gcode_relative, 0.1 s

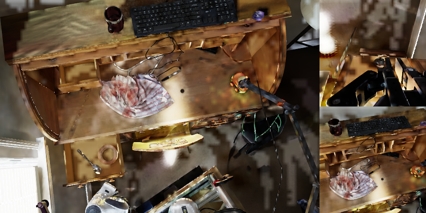R 311 278 -37, 14 -6 -99, 30 96 -2, 14. Camera 291 -42 1385, 19 -12 -98, -54 -84 0

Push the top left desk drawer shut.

G91 G1 X0.7 Y-2.3 Z-12.9 A-0.1 B-0.3 C-0.4 S0.2
